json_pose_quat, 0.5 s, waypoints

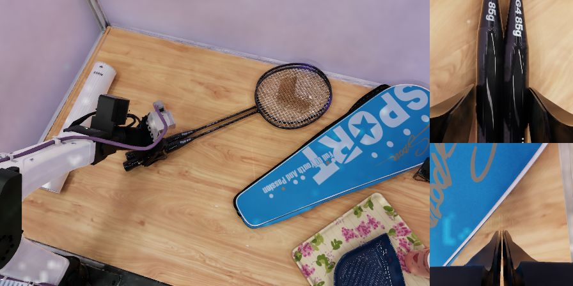R 486 -468 30, 38 -11 -92, -28 -96 0, 0. L 371 225 22, 43 -57 -70, -77 -63 5, 50. Camera 145 6 745, 36 10 -93, 28 -96 0
{"right": {"position": [0.486, -0.468, 0.030], "rotation": [0.027, 0.969, -0.141, 0.202], "gripper": 0.000}, "left": {"position": [0.371, 0.225, 0.022], "rotation": [0.185, 0.837, -0.387, 0.341], "gripper": 0.050}}

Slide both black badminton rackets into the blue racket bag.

{"right": {"position": [0.486, -0.468, 0.031], "rotation": [0.028, 0.968, -0.143, 0.202]}, "left": {"position": [0.378, 0.221, 0.030], "rotation": [0.191, 0.823, -0.396, 0.360], "gripper": 0.045}}
